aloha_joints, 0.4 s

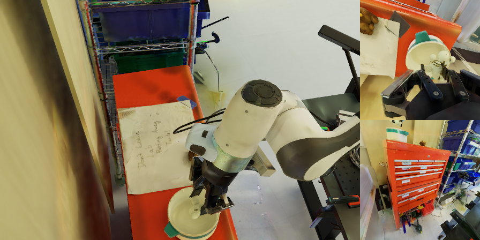R joints 22 38 -8 -68 9 125 -6, 788 243 422, 30 13 -94, -32 95 3, 41. Camera 877 632 1296, -7 -58 -81, -99 11 0
[0.383, 0.672, -0.138, -1.188, 0.156, 2.187, -0.110, 0.47]

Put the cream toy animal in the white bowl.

[0.397, 0.729, -0.158, -1.115, 0.130, 2.198, -0.062, 0.01]
